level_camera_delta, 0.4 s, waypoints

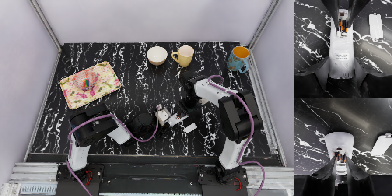R 133 918 435, -3 100 3, 49 4 -87, 17. L 63 934 398, 81 35 47, 51 0 -86, 46. Camera 952, -3 87 50, 100 4 0

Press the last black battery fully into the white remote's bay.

R498483496500499497506 L499502498499500502483
